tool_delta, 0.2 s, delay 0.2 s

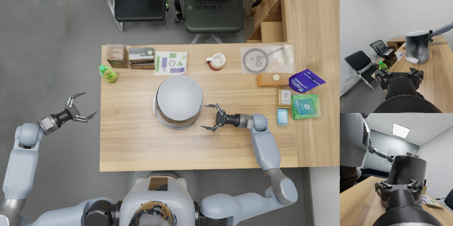R 163 1150 113, -99 -5 11, 12 -25 96, 103. L -373 1080 175, 70 47 54, 50 23 -84, 103. Camera 2089, 0 99 11, 100 0 0

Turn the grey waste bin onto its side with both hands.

R500500500 L540530628470519528500
